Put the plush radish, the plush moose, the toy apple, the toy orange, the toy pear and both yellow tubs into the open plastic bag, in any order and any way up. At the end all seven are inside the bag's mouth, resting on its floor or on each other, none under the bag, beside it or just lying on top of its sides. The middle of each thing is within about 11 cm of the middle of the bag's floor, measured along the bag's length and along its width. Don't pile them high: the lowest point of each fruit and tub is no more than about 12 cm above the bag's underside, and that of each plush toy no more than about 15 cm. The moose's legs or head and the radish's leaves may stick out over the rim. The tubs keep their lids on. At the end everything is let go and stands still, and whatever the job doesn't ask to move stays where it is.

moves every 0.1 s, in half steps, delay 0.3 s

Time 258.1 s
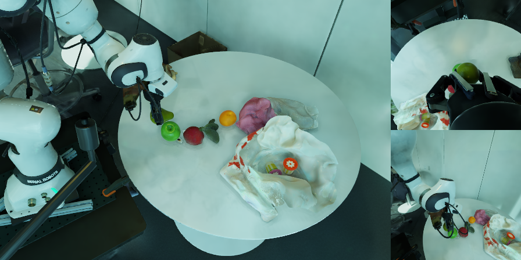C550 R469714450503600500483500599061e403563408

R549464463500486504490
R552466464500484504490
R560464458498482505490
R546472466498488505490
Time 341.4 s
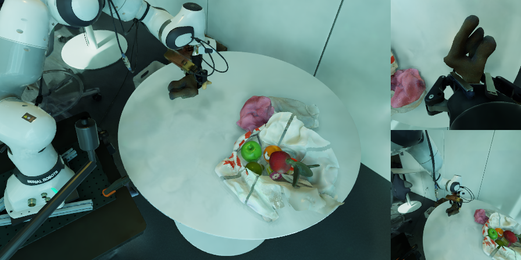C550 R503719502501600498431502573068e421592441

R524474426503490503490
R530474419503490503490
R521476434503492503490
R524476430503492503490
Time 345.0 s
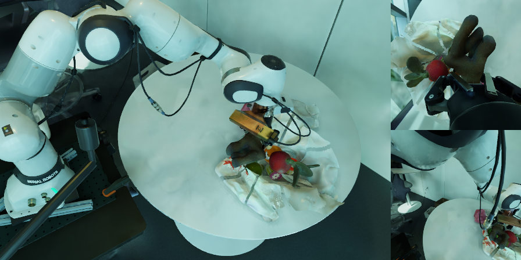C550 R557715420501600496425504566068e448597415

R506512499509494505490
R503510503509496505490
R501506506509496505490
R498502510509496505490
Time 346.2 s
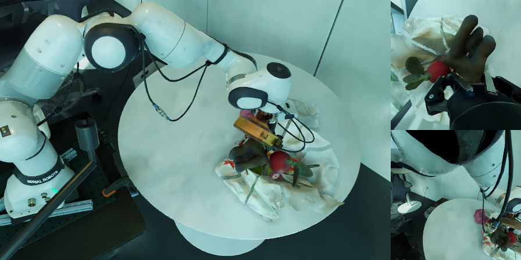C550 R559718418500600499424500565068e451600413

hold
hold
hold
hold
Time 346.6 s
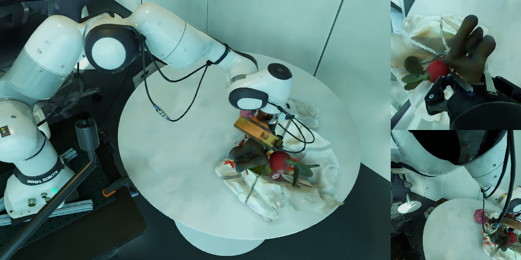C550 R559718419499600500424499565068e451600412

R499498498500500500520
R499498498500500500520
R499498498500500500520
R499498498500500500513
R499472498
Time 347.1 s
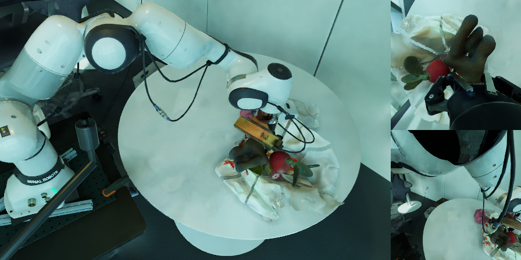C550 R559718419499600500424499565074e451600412

R499446498
R485406505
R472376510
R440372527
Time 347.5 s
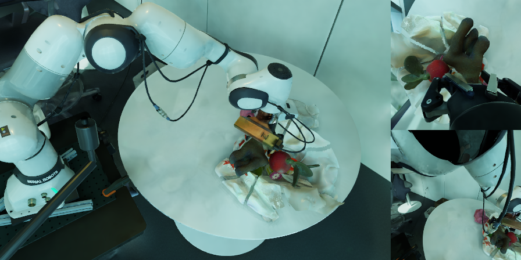C550 R559717419500600501424499565088e450599412

R409384541
R390418547495502502500
R381448547495504502500
R384468539494504501500
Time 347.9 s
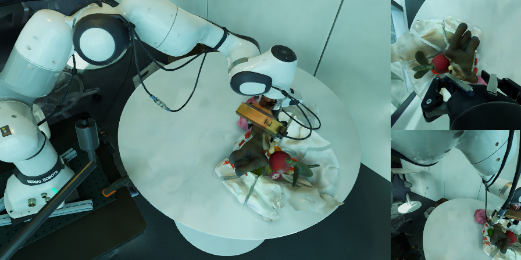C550 R557699423500600502423499564088e445591412

R388480534494504501500
R396486531495504498500
R401488533496504495500
R402492535498504495500
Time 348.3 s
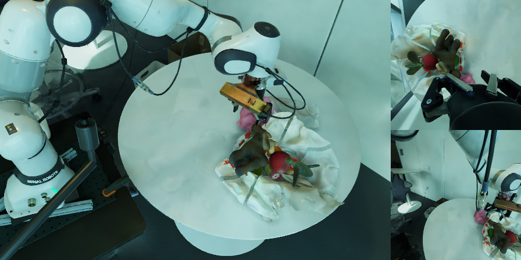C550 R542692432498600502423497564088e435581413

R403492537497504493500
R404494536497504493500
R404494536497504493500
R405496538498504495500
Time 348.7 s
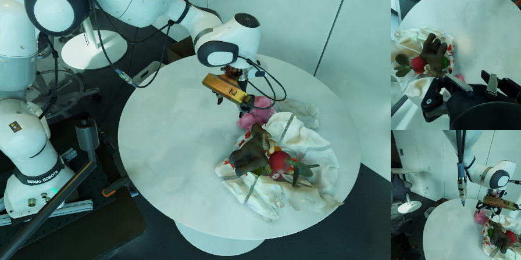C550 R529691440497600501423497564088e426574412

R410496534498504495500
R433496521499502494500
R444496516499502492500
R451498513499504492500
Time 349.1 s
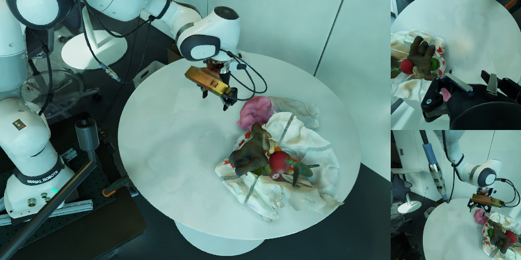C550 R517690447496600500423497564088e419570411

R456498513499504492500
R460500513499504494500
R465498511499502494500
R473498508499502494500
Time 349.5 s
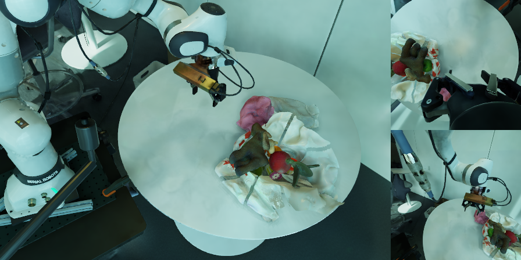C550 R510690450497600500423497564088e415567410

R477498508499502492500
R477500508499502492500
R477500508499502492500
R477500508499502494500
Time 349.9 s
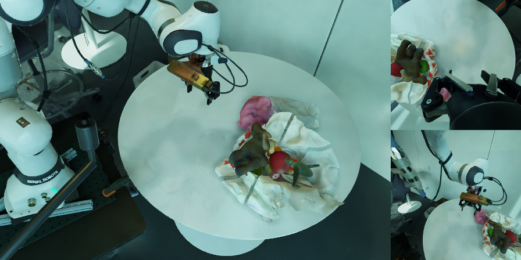C550 R506690452496600500423497564088e413566409

R483498506499502494500
R490498502499502494500
R493498499499502494500
R495500498499504494500
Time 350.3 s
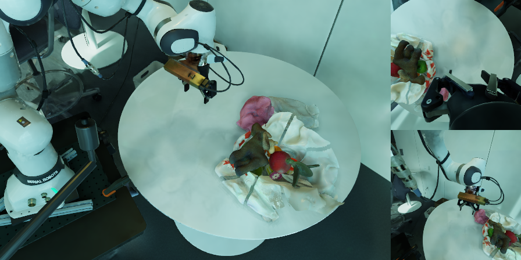C550 R503690454497600500423497564088e412566408

R495500498499504494500
R495500498499502494500
R493500499499502494500
R494498501
R496498500
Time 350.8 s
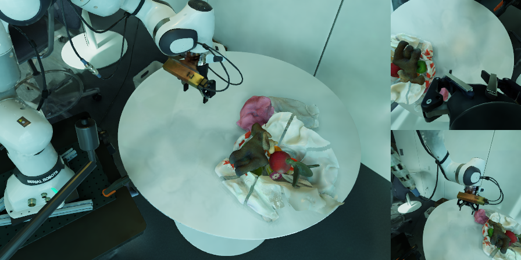C550 R503690454498600500424498565088e411565408

hold
hold
R504502500
R504502500
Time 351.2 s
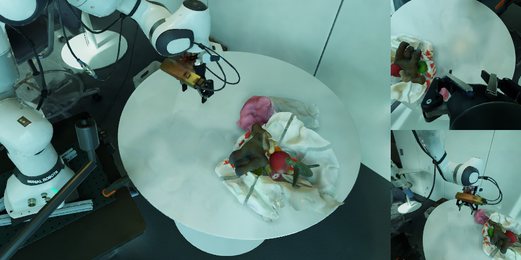C550 R502690454500600500424500565088e410564407

R504502500
R504502500
R504502500
R504502500
R504502500
R504502500
R504502500
R504502500
R504502500
R504502500
R504500500
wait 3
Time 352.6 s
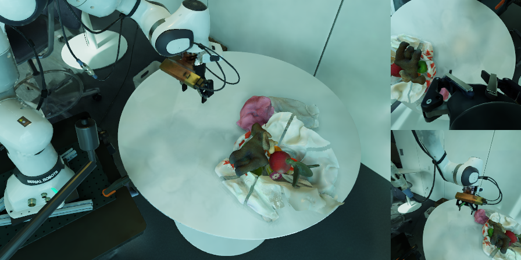C550 R502690454500600500424500565088e410564407

hold
hold
hold
hold
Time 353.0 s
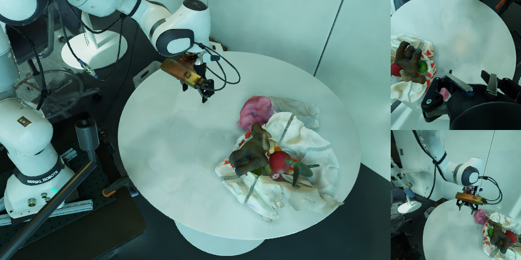C550 R502690454500600500424500565088e411565407

hold
hold
hold
hold
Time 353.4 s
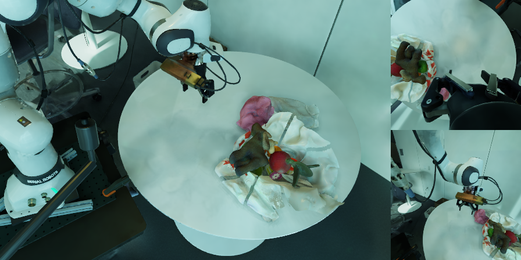C550 R502690454500600500424500565088e411565407

hold
hold
hold
hold
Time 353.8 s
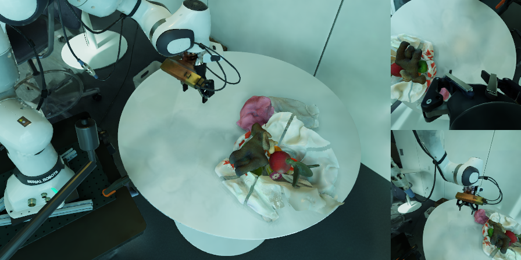C550 R502690454500600500424500565088e411565407

done
